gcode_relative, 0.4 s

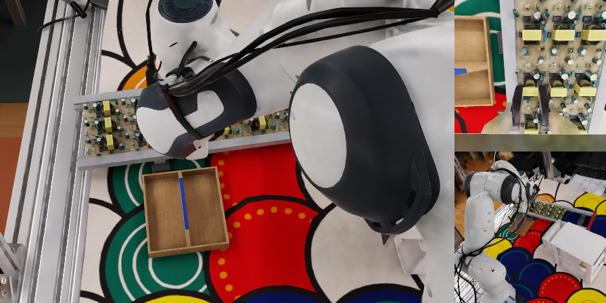R 570 242 63, 10 2 -99, 98 15 10, 17. Camera -7 207 892, 54 -3 -84, -2 -100 2

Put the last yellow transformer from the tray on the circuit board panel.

G91 G1 X0.4 Y0.9 Z0.0 A0.0 B-0.5 C0.0 S32.2
